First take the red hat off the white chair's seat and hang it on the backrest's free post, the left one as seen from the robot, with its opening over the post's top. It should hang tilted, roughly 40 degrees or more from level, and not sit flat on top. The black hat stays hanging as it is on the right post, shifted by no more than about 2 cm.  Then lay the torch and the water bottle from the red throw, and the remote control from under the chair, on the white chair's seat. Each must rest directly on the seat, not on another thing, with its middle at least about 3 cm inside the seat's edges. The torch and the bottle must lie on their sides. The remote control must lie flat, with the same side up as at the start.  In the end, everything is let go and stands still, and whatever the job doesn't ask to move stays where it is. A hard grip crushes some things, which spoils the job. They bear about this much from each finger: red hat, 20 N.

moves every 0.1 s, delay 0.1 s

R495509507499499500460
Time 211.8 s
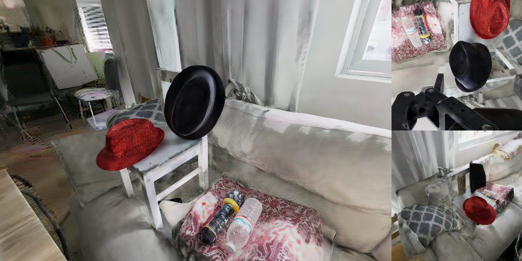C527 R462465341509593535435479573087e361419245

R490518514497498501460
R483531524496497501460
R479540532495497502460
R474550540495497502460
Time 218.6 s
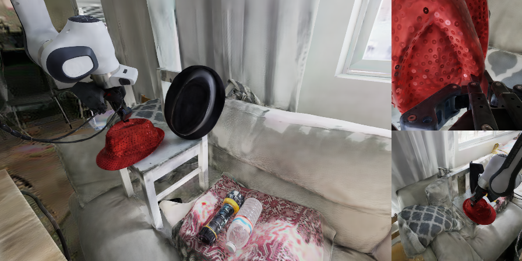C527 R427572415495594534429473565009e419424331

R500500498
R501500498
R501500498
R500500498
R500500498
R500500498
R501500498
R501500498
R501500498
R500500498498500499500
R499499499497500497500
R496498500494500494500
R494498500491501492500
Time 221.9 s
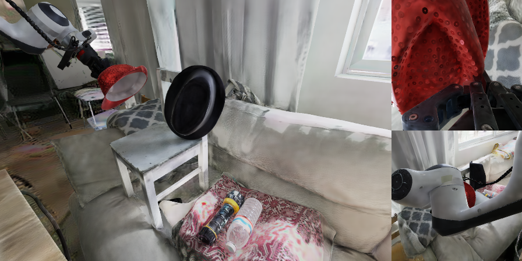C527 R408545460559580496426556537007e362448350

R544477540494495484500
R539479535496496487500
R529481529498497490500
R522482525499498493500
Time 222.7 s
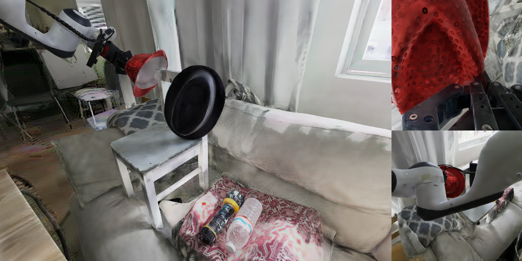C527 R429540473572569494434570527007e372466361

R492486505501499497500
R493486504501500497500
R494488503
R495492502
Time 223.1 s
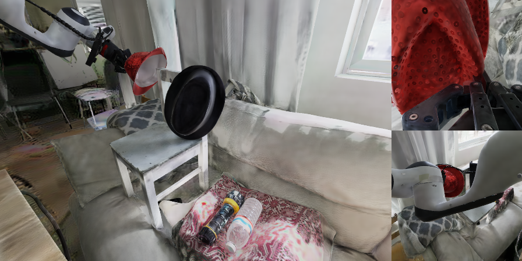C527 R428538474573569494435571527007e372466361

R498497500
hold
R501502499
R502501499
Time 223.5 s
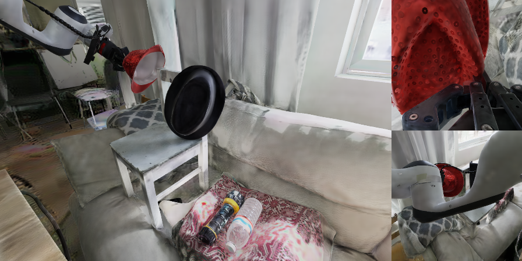C527 R427537475573568495436572527007e372466361

hold
hold
hold
hold
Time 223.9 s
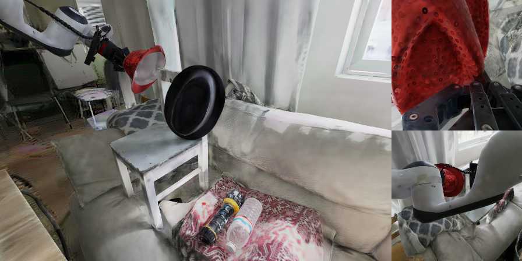C527 R428537475574567494436572527007e372467361

hold
R504503498500500501500
R510507496500500503500
R517512493500501504500
R523516491500501506500
R526520490500501507500
R525522489500501508500
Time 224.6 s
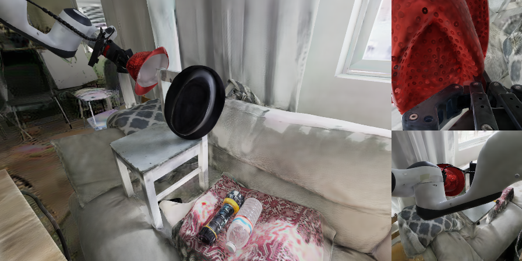C527 R434540473573568493437572528007e374467361

R519522490500500509500
R513522490500500509500
R506520492500500509500
R501518493500499509500
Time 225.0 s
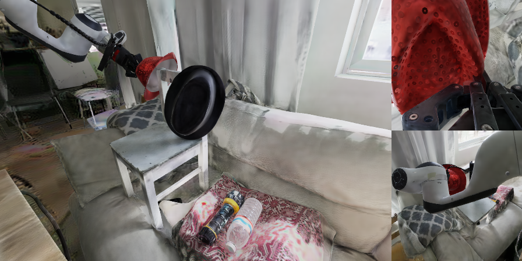C527 R441545471572568492436571529007e376467362

R497514495500499508500
R494510496500499508500
R493507497500499507500
R493506498500499507500
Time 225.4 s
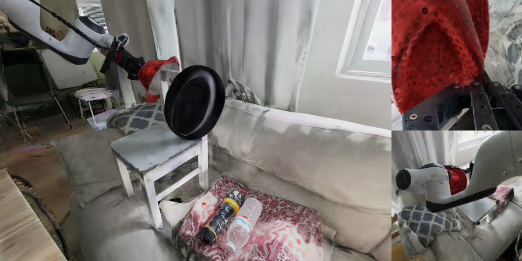C527 R443547470572569492435570529007e376467362

R493506498500499507519
R494506498500499507519
R495504498500499506516
R497502498500499505507
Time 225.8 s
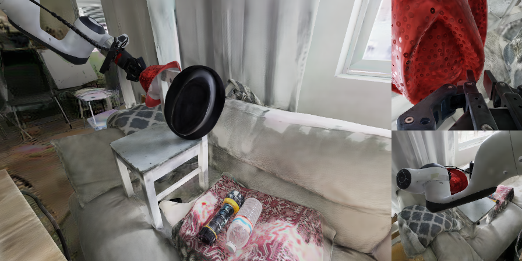C527 R441549470569572492433568529026e377466362

R498501498
R499501498
hold
hold
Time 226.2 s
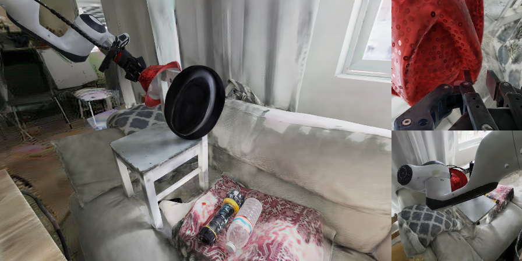C527 R441549469567574492430566529026e377464361

hold
hold
hold
hold
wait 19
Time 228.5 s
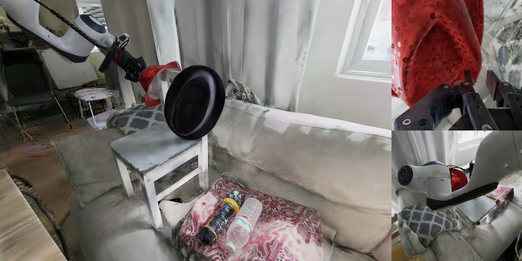C527 R441549469567574492430566528026e377464361

hold
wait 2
R493492498
R485485497
R475479485500503501500
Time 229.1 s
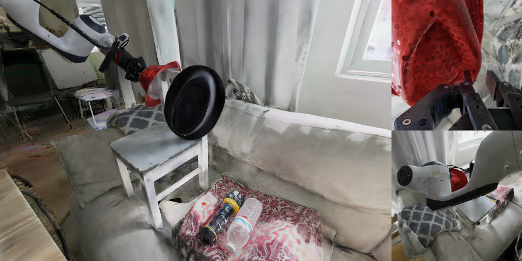C527 R440548470567574493431566528026e376463361

R467475472499505502500
R465477449498508504531
R466481430498510506531
R473491411498511508528
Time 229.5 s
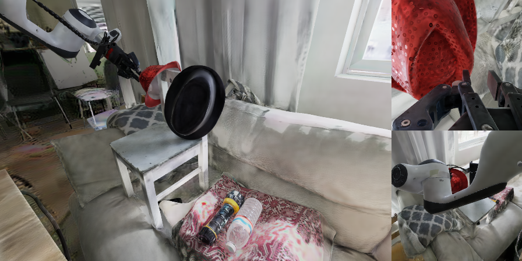C527 R431542465567574492432566532038e371456357

R478499398499511510519
R487510392500510512510
R493517389501508513500
R502524390502506514500
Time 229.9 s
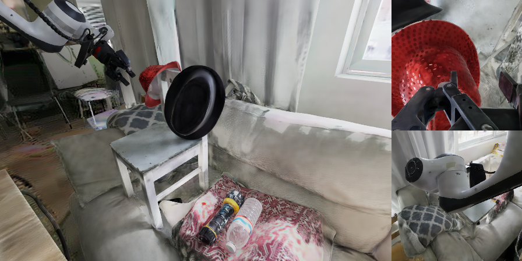C527 R429543445562577485432562540057e367442349

R508527393503504515500
R514530398505502515500
R517531403506501515500
R521533410506500515500
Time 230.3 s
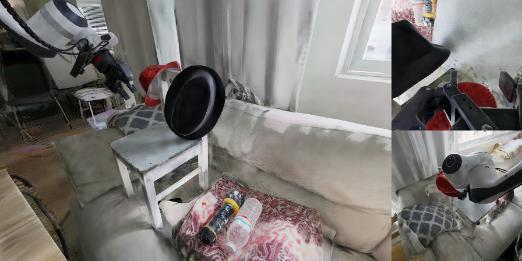C527 R437551420553583484429554546057e371428339

R523534415507500515500
R527535422507499514500
R531535427507498513500
R533534432507497512500
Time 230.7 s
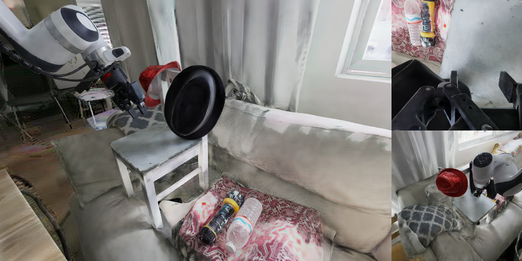C527 R450563397544589488426544551057e380422335

R536534436506497510500
R537536441506497509500
R539539446506497507500
R541542450506497506500
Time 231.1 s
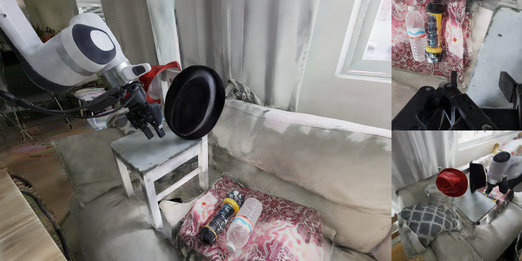C527 R465573378537593494423534554057e393423337

R544545452506498505500
R545548457507498504500
R546551461508499504500
R546553470509499505500
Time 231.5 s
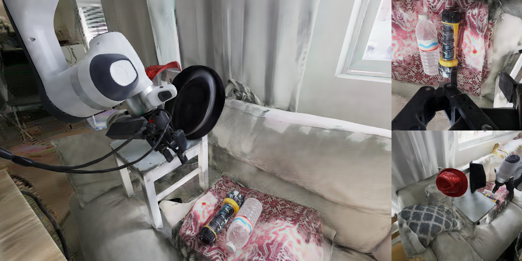C527 R482585361535594500423528558057e412432342

R546555477509499506500
R542552485510499507500
R538549491510499507500
R530542498510498506500
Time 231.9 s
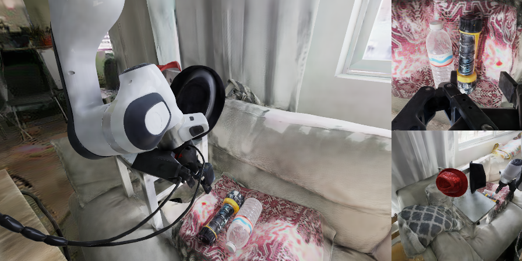C527 R497600350530595506424520562057e436445339

R525536503510498505500
R513523509508498504500
R504513513505497503500
R498504515504497502500
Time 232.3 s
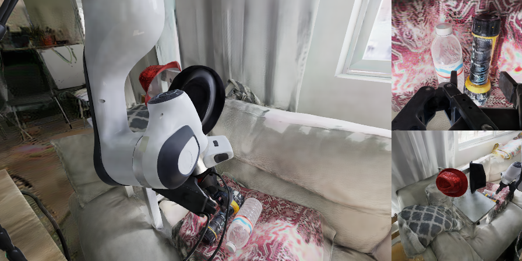C527 R506611346526596512424512564057e451455330

R494499515503496501500
R493497512502497501500
R493497509502497501500
R494497507
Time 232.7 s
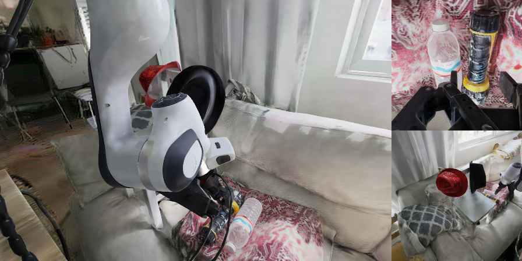C527 R506612349525596514423511563057e453456329

R497497504
R499497501
R500496499
R500496499
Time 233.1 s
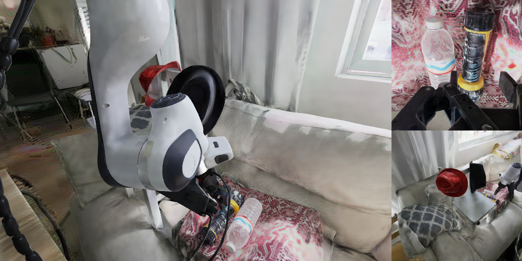C527 R505612350524596516422510562057e453456329

R500497499
R499498500
R498499500
R497499499
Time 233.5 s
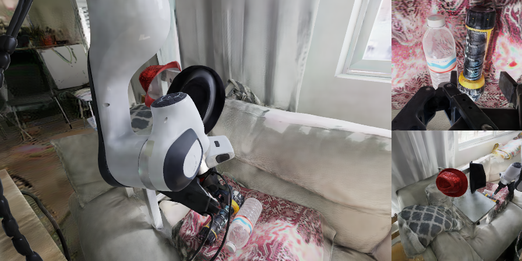C527 R506611350525596516422510562057e453456328

R497500498
R498500498
R498499498
R499499498
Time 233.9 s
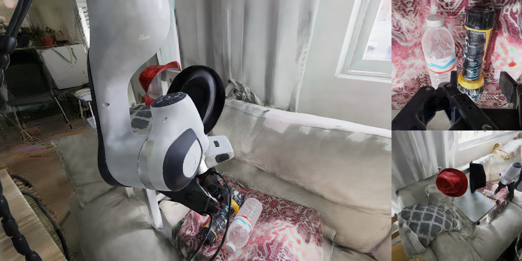C527 R505611350525596516422510562057e453456328

hold
hold
hold
hold
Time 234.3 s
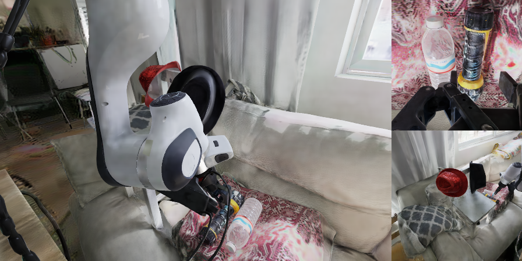C527 R505611350524596516422509562057e453455328

hold
R504510504500501501500
R507520509
R511532516502502502500
R516544521503502503500
R519554522503503503500
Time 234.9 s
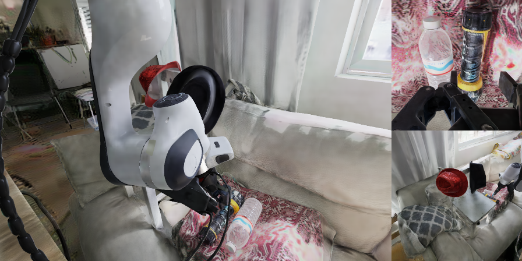C527 R505614352522596516422508563057e455459327

R521559522504503502500
R519559520504502501500
R517557518503501501500
R514552516
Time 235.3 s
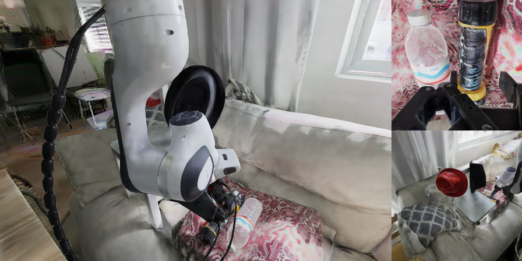C527 R509625356520597517424505564057e460468325

R512546514
R510538511
R508532509
R506525507
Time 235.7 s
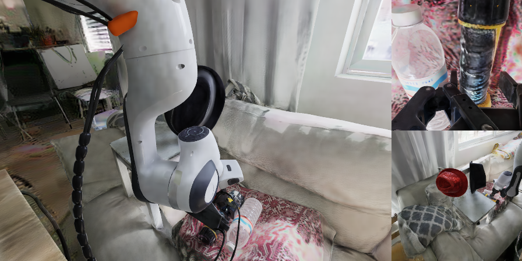C527 R511635359519597517424504564057e462477324

R505519506
R504515505
R502513504
R501513504
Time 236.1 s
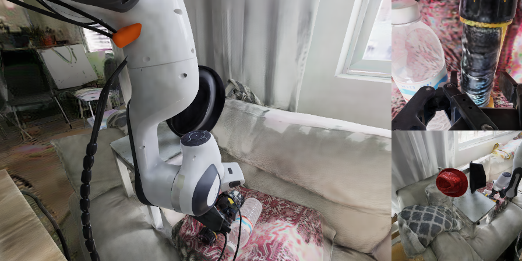C527 R512637359520596518424504564057e463481323

R500513503
R500512503
R501509502
R502505501
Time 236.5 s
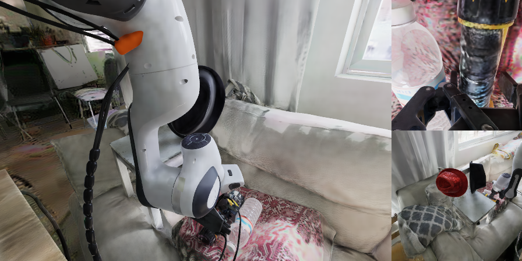C527 R512639360520596518424503564057e463483323

R502501501
R501498501
R500497500
R499497500
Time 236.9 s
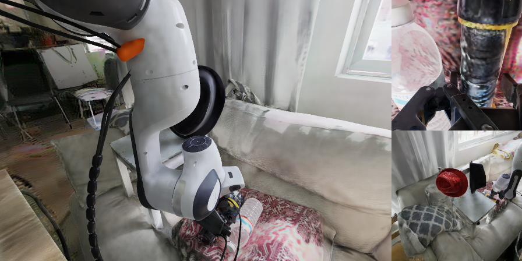C527 R512641360520596518424503565057e463484323

R499498499
R499498499
R499498500
R499498500
R499498499
R499498500
R499498500
R499498500
R499498500
R499498500
R499498499
R499498499
R498498499
R498499499
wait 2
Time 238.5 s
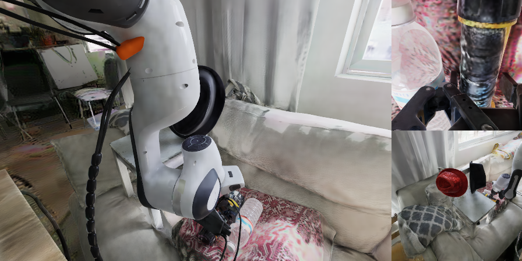C527 R512640360520596519424503565057e463484323

hold
hold
hold
R501500500500500500460
R501500500500500500460
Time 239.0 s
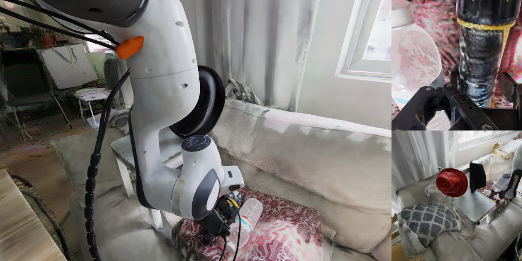C527 R512640360520596519424503565054e463484323

R501500500500500500460
R500501501500500500460
R498492499500500500460
R496484498500500500460
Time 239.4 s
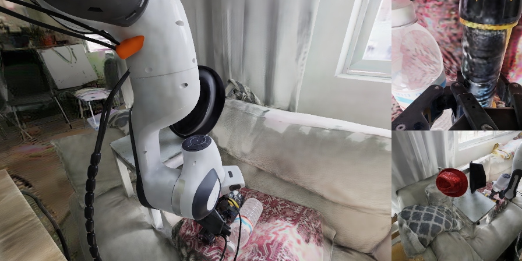C527 R512640360520596518424503565043e463483323

R491471495500500500460
R488459492
R483446488500501500490
R478437485
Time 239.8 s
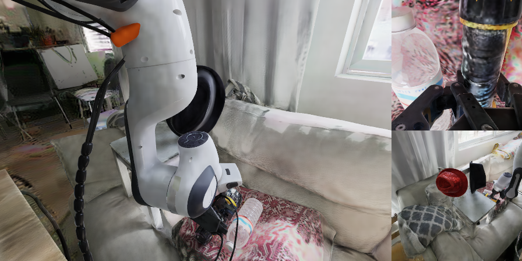C527 R509635359519596519424502565043e462478323

R469428481498502501490
R461422479498502501490
R452418479498503501490
R445415480498504501490
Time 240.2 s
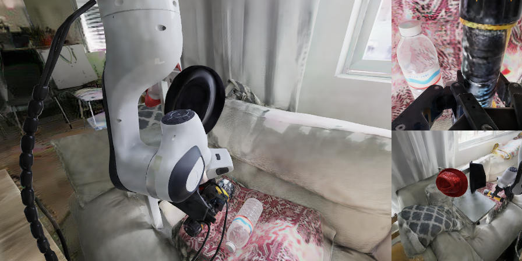C527 R501619354518597518424502565043e458461325

R439416484499504501490
R435417488499504501490
R432421497500505500490
R430425504500505500490
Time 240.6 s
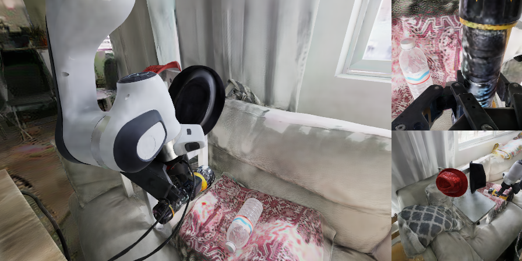C527 R483600350516597516424502565043e445440326

R429435518501505499490
R428443529502504499490
R431456542502503498490
R435466552502503498490
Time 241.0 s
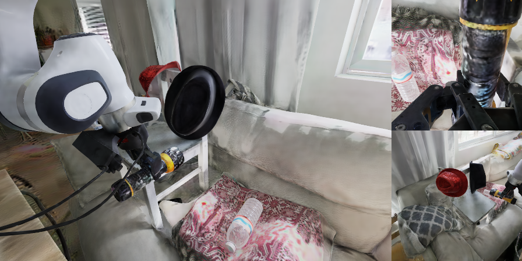C527 R460584355516597516425502567043e424424328

R442476562503503498490
R448484570504503498490
R455492577504503497490
R461498583504503497490
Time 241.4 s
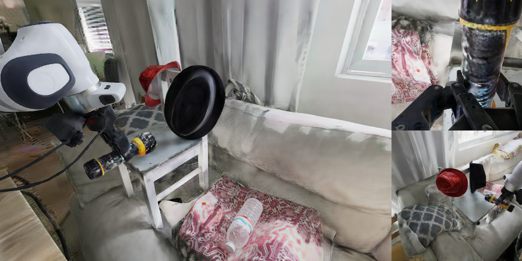C527 R438579369518597517426502567043e404420331

R468502590504503497490
R475507592503503497490
R488509590503504496490
R498509587502504496490
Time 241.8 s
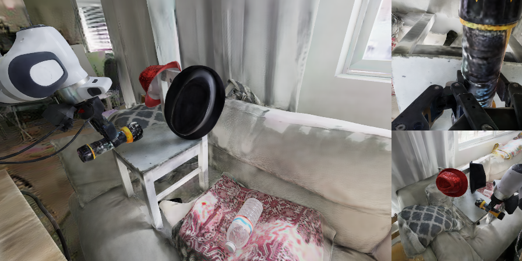C527 R424579390519596518426502567043e390422336

R512508579502505496490
R521506572502505497490
R527504560501504497490
R529503552501504497490
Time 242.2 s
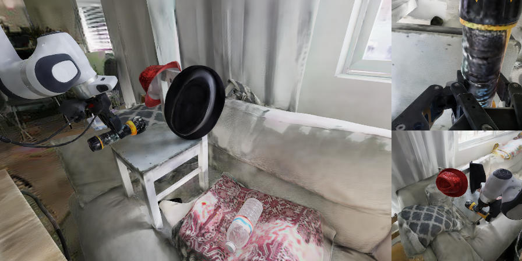C527 R423582407521596518428503569043e384428343

R526503543501503498490
R523503538502503499490
R519503534
R516503531
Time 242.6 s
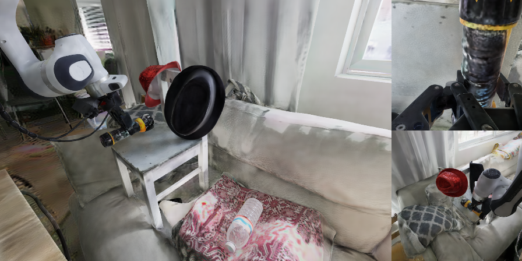C527 R430583415523596517430504571043e385433347

R511504528
R507505525
R505506522
R504506520
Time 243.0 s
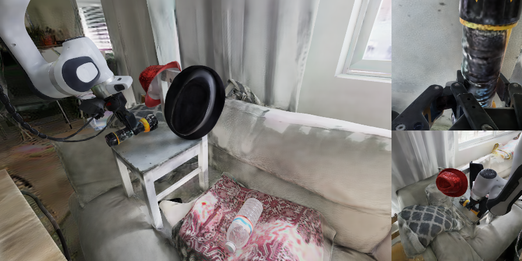C527 R432585417524596517430504571043e386435348

R504506520
R504505520
R504503521
R504502520
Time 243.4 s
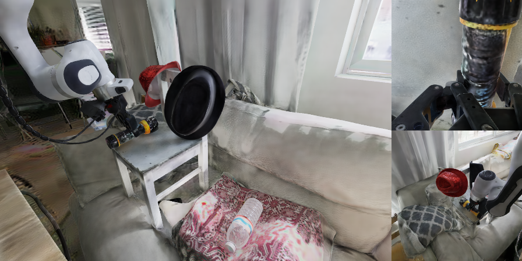C527 R432587417523596516430505571043e387436349

R503501516502500500537
R501501512502500500537
R501501512502500500537
R501502512502500500530
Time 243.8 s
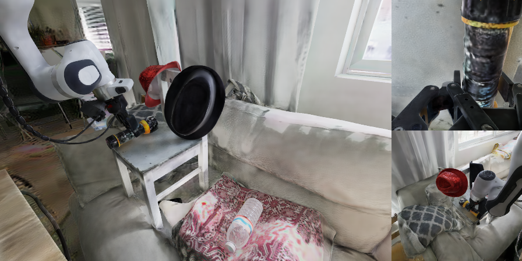C527 R432587417523596517430505571059e387436350

R501502512502500500521
R501502512502500500512
R502501512
R502501512
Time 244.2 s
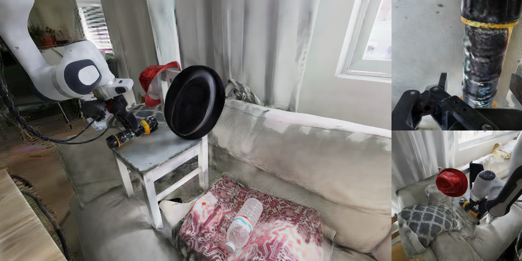C527 R432587417523596517430505571080e387436350

R502502511
R502502509
R502503507
R501503504
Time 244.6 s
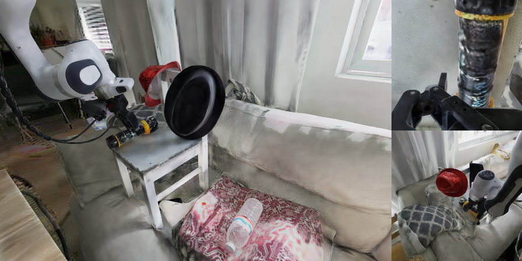C527 R432587419523596518430503571080e387437350

R500502502
R500501500
hold
hold
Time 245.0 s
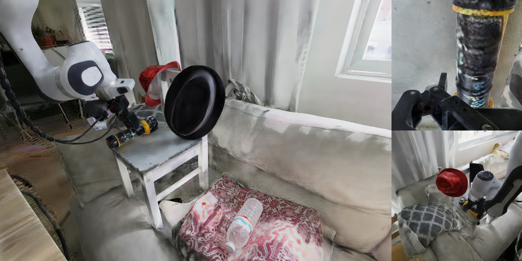C527 R432588420523596518430503571080e387438351

hold
R499489498
R498478497
R500464490499500500500
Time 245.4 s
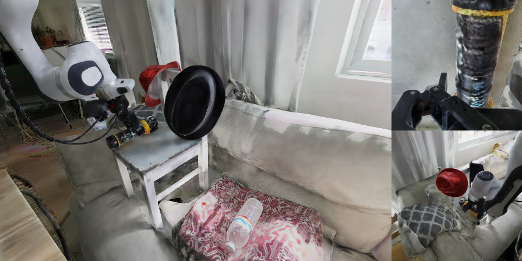C527 R432587420523595518430503571080e387437350

R502452481498500501500
R510454458494499504500
R516459439491499507500
R527472422489498509500
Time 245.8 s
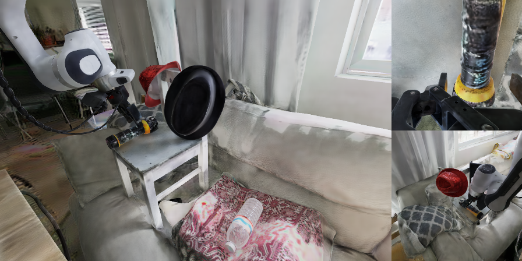C527 R435579419523596518430503572080e389431345

R534481413488497511500
R536490411489496512500
R536495414489496512500
R536500419490495511500
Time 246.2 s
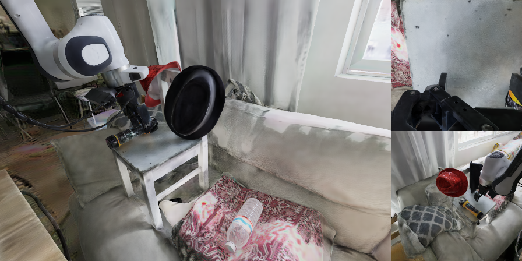C527 R449576396515599508430505571080e401423336

R536503424491495511500
R537508429493494511500
R540512433495494511500
R545516439497493510500
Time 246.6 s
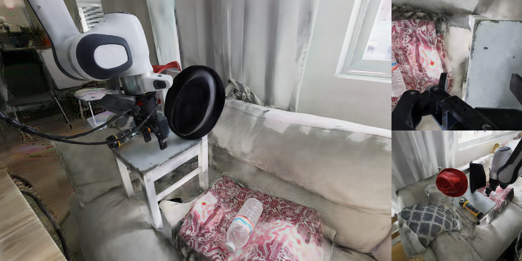C527 R464578374507600499427506568080e415421329

R549522445498493509500
R555529456501493507500
R559535465503493506500
R563541474505492504500
